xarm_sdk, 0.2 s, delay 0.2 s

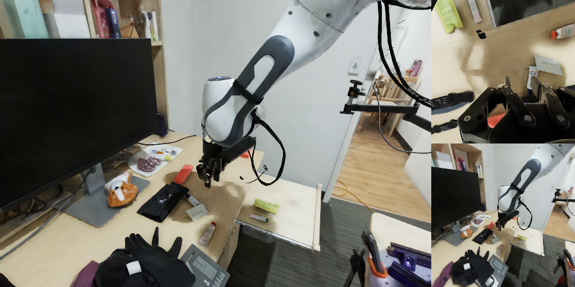R 598 -114 91, 2 -1 -100, 7 100 -1, 42. Camera 267 386 550, 48 -74 -46, -82 -57 5
arm.set_servo_cartesian([598.2, -113.8, 91.2, -179.6, 1.5, 175.8])
arm.set_gripper_position(407)

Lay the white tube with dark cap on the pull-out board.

arm.set_servo_cartesian([632.4, -84.2, 89.3, -180.1, -0.1, 172.8])
arm.set_gripper_position(408)
